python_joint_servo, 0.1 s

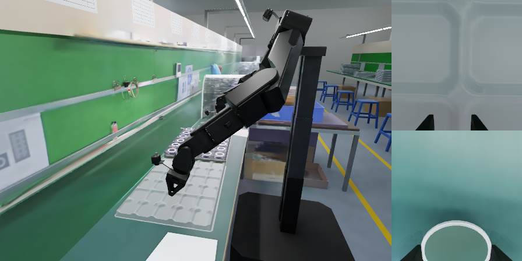R joints -25 39 62 -85 -56 -28 66, 345 -250 25, -2 1 -100, 21 -98 -2, 45. L joints 20 -54 -40 41 62 -18 -34, 372 593 26, 33 4 -94, 6 -100 -2, 25. Camera 113 1248 472, 25 -92 -31, -97 -26 0
right.servo_j([-0.439, 0.682, 1.083, -1.491, -0.985, -0.487, 1.156])
right.gripper.move(0.045)
left.servo_j([0.354, -0.936, -0.692, 0.719, 1.087, -0.307, -0.595])
left.gripper.move(0.025)

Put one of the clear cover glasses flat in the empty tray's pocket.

right.servo_j([-0.455, 0.731, 1.077, -1.605, -0.970, -0.530, 1.200])
right.gripper.move(0.042)
left.servo_j([0.330, -0.971, -0.679, 0.800, 1.115, -0.287, -0.610])
left.gripper.move(0.030)
